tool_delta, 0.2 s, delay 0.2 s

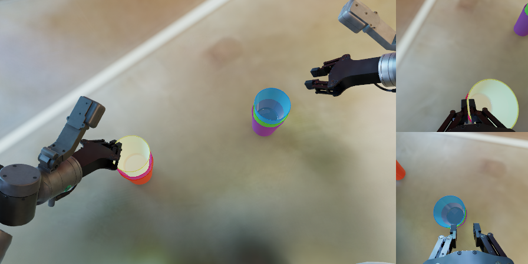R 230 691 393, -66 70 27, 48 12 87, 26. L -168 770 280, 41 71 57, 86 -10 -49, 4. Camera 905, 0 93 37, 100 0 0

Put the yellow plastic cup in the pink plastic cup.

R500500500500500500501 L492500508500500500496
